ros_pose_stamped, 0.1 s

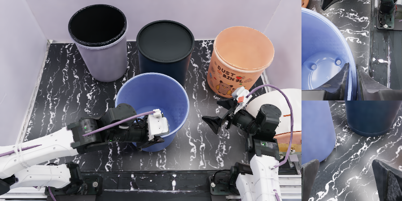R 230 -210 198, 67 72 -15, 73 -68 -4, 86. L 99 -18 253, 13 -89 -43, -99 -10 -9, 12. Camera -182 14 958, 51 0 -86, 1 -100 0
right_pose: {position: {x: 0.2302, y: -0.2099, z: 0.1984}, orientation: {x: -0.701, y: -0.289, z: -0.592, w: 0.272}}
right_gripper: {position: 0.0861}
left_pose: {position: {x: 0.0990, y: -0.0177, z: 0.2528}, orientation: {x: 0.613, y: -0.584, z: 0.420, w: 0.326}}
left_gripper: {position: 0.0115}

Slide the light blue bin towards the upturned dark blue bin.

right_pose: {position: {x: 0.2043, y: -0.1904, z: 0.2067}, orientation: {x: -0.644, y: -0.360, z: -0.586, w: 0.335}}
right_gripper: {position: 0.0857}
left_pose: {position: {x: 0.0980, y: -0.0265, z: 0.2594}, orientation: {x: 0.624, y: -0.570, z: 0.420, w: 0.331}}
left_gripper: {position: 0.0000}
